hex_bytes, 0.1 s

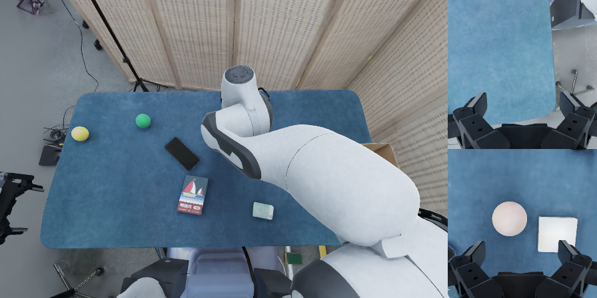R 41 706 339, 1 100 1, 100 -1 6, 85. L -467 508 40, 0 100 0, -11 0 -99, 85. Camera 833, 0 93 36, 100 0 0

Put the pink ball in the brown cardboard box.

8087ED830800800800000800800800800800800001
